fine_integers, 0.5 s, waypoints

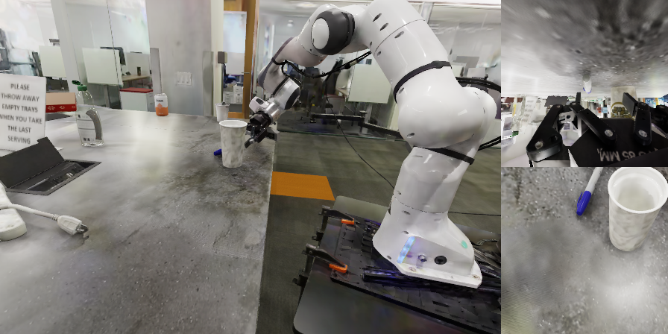R 581 -231 37, 28 82 -49, -95 33 1, 76. Camera 148 643 358, 36 -84 -39, -91 -42 5
58128,-23133,3709,-12582,17761,7463,7637

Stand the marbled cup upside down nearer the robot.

52031,-18227,8709,-9870,17058,6965,8877
